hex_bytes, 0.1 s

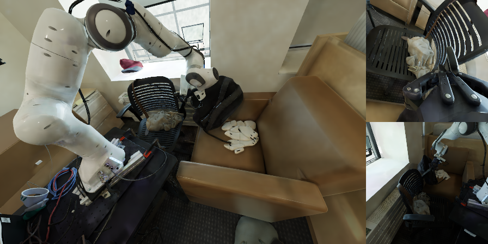R -118 498 741, -71 59 38, 12 -44 89, 0. Camera 543, -13 71 69, 98 18 0

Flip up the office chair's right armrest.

7F68AF7F9805806711FEF
